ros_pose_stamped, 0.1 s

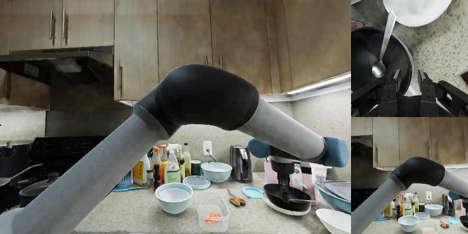R 773 -332 101, 21 -3 -98, -97 13 -21, 30. Camera 62 -241 398, 85 53 7, 53 -85 -3
pose: {position: {x: 0.7734, y: -0.3315, z: 0.1011}, orientation: {x: -0.653, y: 0.750, z: -0.082, w: 0.068}}
gripper: {position: 0.0300}

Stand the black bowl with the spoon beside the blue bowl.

pose: {position: {x: 0.7773, y: -0.3319, z: 0.0769}, orientation: {x: -0.653, y: 0.750, z: -0.078, w: 0.068}}
